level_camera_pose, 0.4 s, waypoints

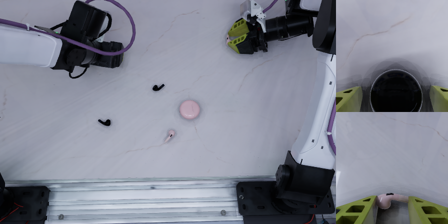R 174 694 526, -89 45 7, 9 2 100, 32. L -173 690 484, 11 81 58, 98 0 -19, 69. Camera 706, 0 91 41, 100 0 0
R544674382411545507509502600032 L457673371511581558598500481069

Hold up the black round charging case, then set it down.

R545674382412546507509502600028 L457673371512581557598500480070
